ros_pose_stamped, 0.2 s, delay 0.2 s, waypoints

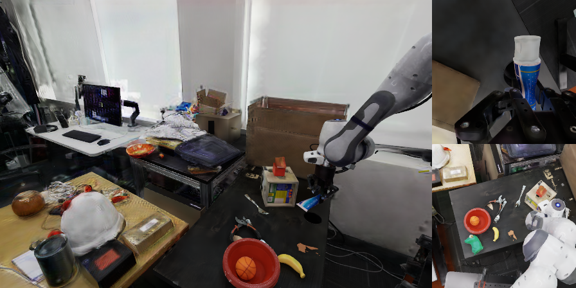R 529 -250 93, -1 1 -100, -97 23 1, 25. Camera 249 563 653, 70 -60 -38, -65 -76 0
pose: {position: {x: 0.5288, y: -0.2498, z: 0.0928}, orientation: {x: -0.619, y: 0.786, z: 0.008, w: 0.000}}
gripper: {position: 0.0254}

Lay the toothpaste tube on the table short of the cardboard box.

pose: {position: {x: 0.5528, y: -0.2780, z: 0.0341}, orientation: {x: -0.581, y: 0.814, z: 0.002, w: -0.002}}
gripper: {position: 0.0255}
